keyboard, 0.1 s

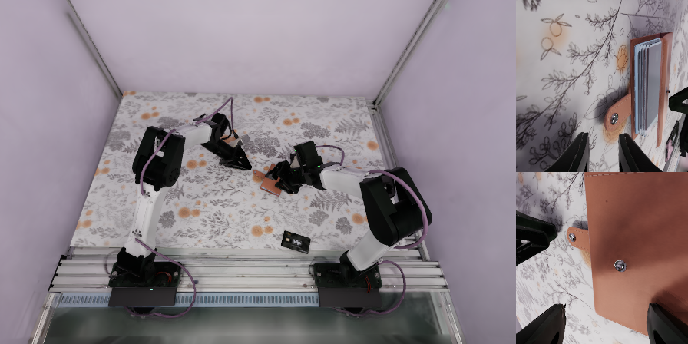R 87 798 421, -61 75 26, 67 67 -33, 52. L -6 826 488, 76 60 -24, 53 -79 -31, 20. Camera 850, 4 87 49, 100 -4 0

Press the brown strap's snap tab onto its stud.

R> d2 f5 s2 j1 x8
